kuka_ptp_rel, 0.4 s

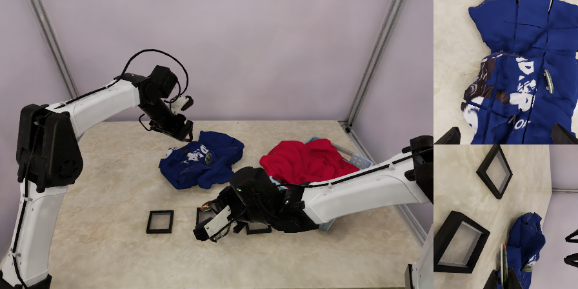R joints 63 103 55 13 9 -80, 235 23 96, 50 65 -57, 40 40 82, 7. L joints -27 128 121 -56 8 4, 472 132 149, 35 -32 -88, -57 -82 7, 78. Camera -174 15 648, 77 0 -64, 0 -100 0

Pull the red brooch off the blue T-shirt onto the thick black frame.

R: PTP_REL {A1 -0.10, A2 -0.16, A3 -0.32, A4 0.45, A5 -0.27, A6 -0.45}
R: GRIP(0.0)
L: PTP_REL {A1 0.00, A2 0.00, A3 0.08, A4 -0.14, A5 0.00, A6 0.00}
L: GRIP(77.8)
